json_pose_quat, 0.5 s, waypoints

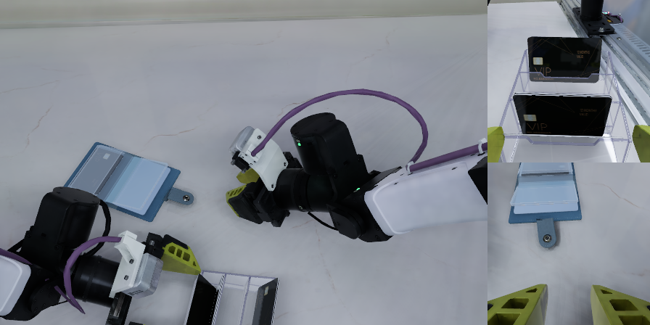R 317 -8 58, 40 74 -54, 88 -48 1, 32. L 138 65 61, -19 -93 -30, -98 19 3, 94. Camera -98 -5 710, 58 -2 -82, -3 -100 0
{"right": {"position": [0.317, -0.008, 0.058], "rotation": [0.242, -0.754, -0.451, -0.411], "gripper": 0.032}, "left": {"position": [0.138, 0.065, 0.061], "rotation": [0.464, 0.520, -0.617, 0.366], "gripper": 0.094}}

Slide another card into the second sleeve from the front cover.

{"right": {"position": [0.317, -0.008, 0.057], "rotation": [0.244, -0.753, -0.453, -0.410]}, "left": {"position": [0.140, 0.065, 0.059], "rotation": [0.456, 0.516, -0.625, 0.367], "gripper": 0.095}}
